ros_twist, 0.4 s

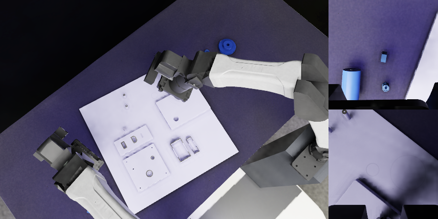R 429 -47 34, 33 15 -93, 42 -91 0, 9. L 433 309 61, 33 5 -94, 14 -99 0, 40. Camera 236 198 880, 22 -20 -95, -68 -73 0

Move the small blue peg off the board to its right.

right_twist: {linear: {x: -0.004, y: -0.020, z: 0.118}, angular: {x: -0.01, y: 0.01, z: -0.05}}
right_gripper: {position: 0.000}
left_twist: {linear: {x: 0.000, y: 0.000, z: 0.000}, angular: {x: 0.00, y: 0.00, z: 0.00}}
left_gripper: {position: 0.040}
